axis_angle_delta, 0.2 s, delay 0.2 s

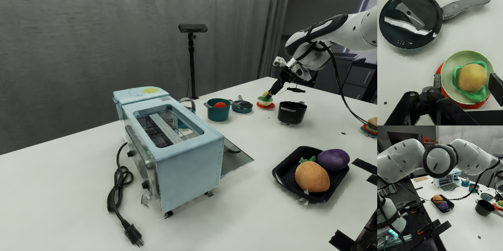R 788 -331 70, 45 25 -86, 46 -89 -2, 63. Camera 272 563 457, 70 -49 -52, -59 -81 -3

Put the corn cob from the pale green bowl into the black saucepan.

position: 1.0 -0.4 0.0; rotation: -0.38 -0.84 -0.38 1.5; gripper: 0.5
